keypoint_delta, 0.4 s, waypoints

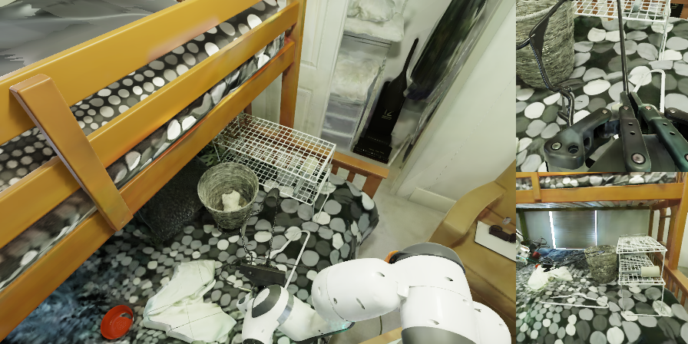R 36 982 433, 13 46 88, 98 5 -17, 6. Camera 1213, 0 74 67, 100 0 0

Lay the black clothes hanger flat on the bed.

R452561498528527479515526476
